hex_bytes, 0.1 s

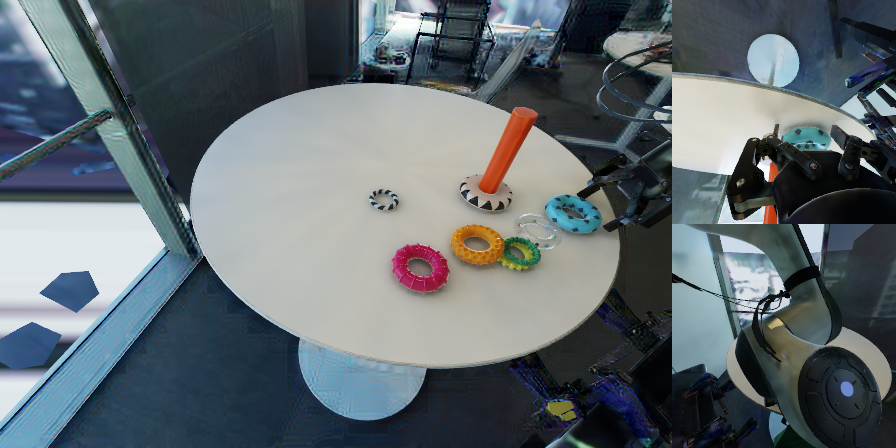R 522 447 466, -53 85 -2, 3 -1 -100, 88. Camera 457, 1 72 69, 100 -2 0

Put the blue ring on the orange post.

7FC80F80B81B80A833000
